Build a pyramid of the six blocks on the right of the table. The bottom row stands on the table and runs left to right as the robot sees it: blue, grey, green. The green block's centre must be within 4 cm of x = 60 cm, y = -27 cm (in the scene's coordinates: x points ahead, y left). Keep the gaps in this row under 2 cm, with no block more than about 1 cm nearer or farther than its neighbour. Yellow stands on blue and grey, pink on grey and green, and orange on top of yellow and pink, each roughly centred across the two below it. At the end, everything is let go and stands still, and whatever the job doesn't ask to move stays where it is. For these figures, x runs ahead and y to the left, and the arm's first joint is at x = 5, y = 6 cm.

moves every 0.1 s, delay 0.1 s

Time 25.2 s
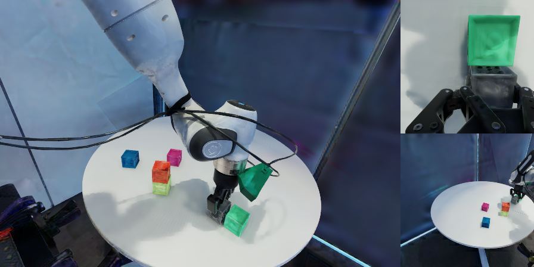C528 R530624349499600498440498420054e450481314

R502500503
R501500502
hold
hold
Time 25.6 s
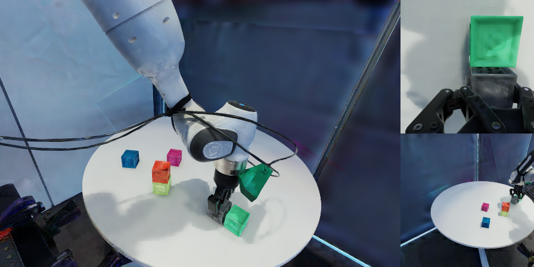C528 R530624349499600499440499420054e450481314

hold
hold
R500500501500499500535
R499500501500499500535
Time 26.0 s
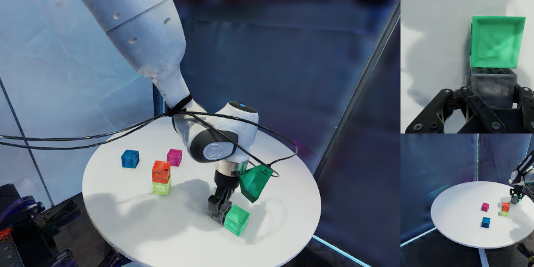C528 R531624349499600500441500419054e451481313

R499500501500500500535
R499500500500500500527
R500493499499500500518
R500486499499500500509
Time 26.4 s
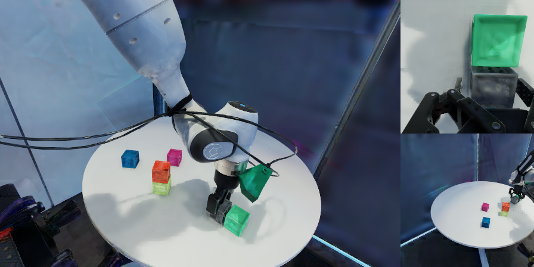C528 R530624350499600500441500419089e450481313

R497465500
R494446500
R477429507499497501500
R459420513498494501500
